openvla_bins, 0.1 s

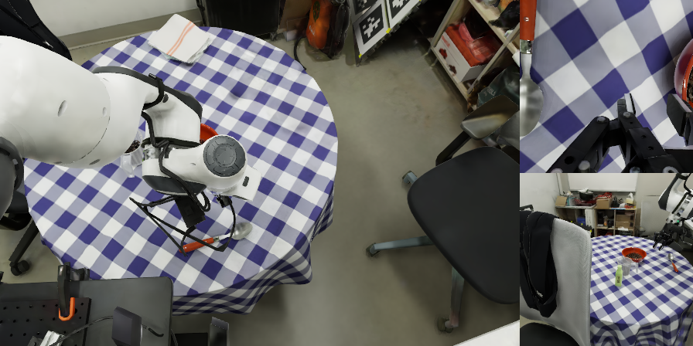R -116 28 930, -18 16 97, -43 -90 7, 38. Camera 931, 0 -46 -89

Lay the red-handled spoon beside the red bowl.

126 145 124 116 136 131 112
